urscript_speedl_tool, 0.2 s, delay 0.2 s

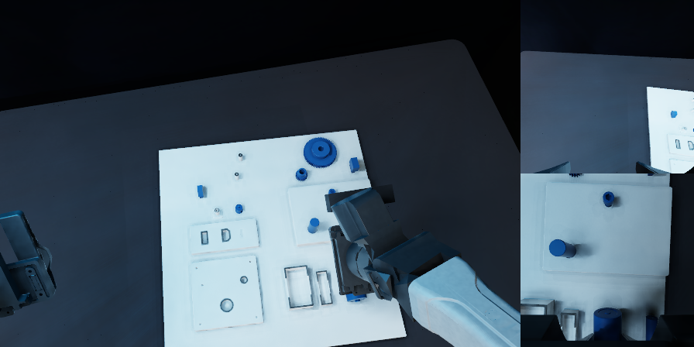R 153 730 151, -6 94 34, 99 0 17, 28. L -287 525 124, -17 64 75, 97 -1 23, 73. Camera 769, 0 91 42, 100 0 0

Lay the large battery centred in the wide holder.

speedl(in_tool([0.019, 0.001, -0.072, -0.02, -0.01, 0.04]), a=5) # right
rq_move(199) # right
speedl(in_tool([0.000, 0.000, 0.000, 0.00, 0.00, 0.00]), a=5) # left
rq_move(2) # left
